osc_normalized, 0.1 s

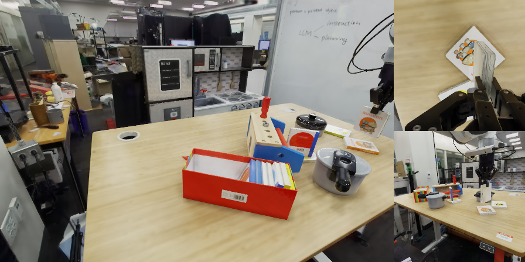R 483 -289 158, -1 2 -100, 23 97 1, 13. Camera 249 639 392, 77 -46 -45, -51 -86 2

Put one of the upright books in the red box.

[0.000, 0.000, 0.000, 0.000, 0.000, 0.000, 1.00]
